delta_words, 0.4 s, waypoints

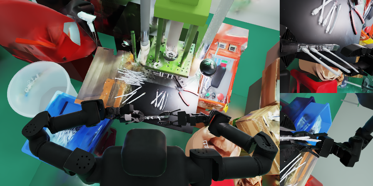R 100 1067 267, -99 16 1, -5 -37 93, 28. L -10 1124 289, 76 64 4, 6 0 -100, 17. Camera 1146, -2 93 37, 100 2 0

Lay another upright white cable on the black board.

R left 1 away 1 tipaway 1 tipright 1 close 28 L up 1 near 1 cw 1 close 17
